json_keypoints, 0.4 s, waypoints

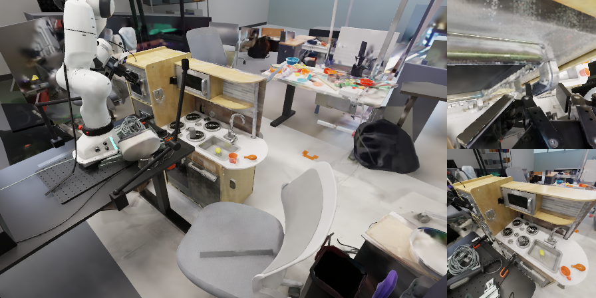R 408 296 335, 56 -52 -64, -17 -83 53, 38. Camera -317 -1081 903, 60 54 -60, 67 -74 1
{"arm": {"points": [341.2, 358.9, 411.9, 413.0, 320.0, 319.3, 403.2, 272.1, 349.9]}}

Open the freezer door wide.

{"arm": {"points": [341.2, 358.8, 411.4, 408.5, 302.0, 329.2, 404.7, 285.5, 340.0]}}
